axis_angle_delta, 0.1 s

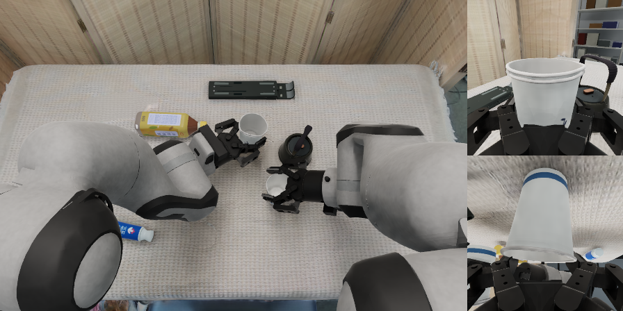R 440 -138 84, 28 78 -55, -94 33 -2, 62. L 588 -115 92, 49 -86 -16, -87 -50 0, 58. Camera 197 -29 856, 39 -3 -92, -7 -100 0

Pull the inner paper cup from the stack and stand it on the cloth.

right position: 0.0 0.0 0.0; rotation: -0.37 0.91 -0.21 0.1; gripper: 6.4
left position: 0.0 0.0 0.0; gripper: 5.7
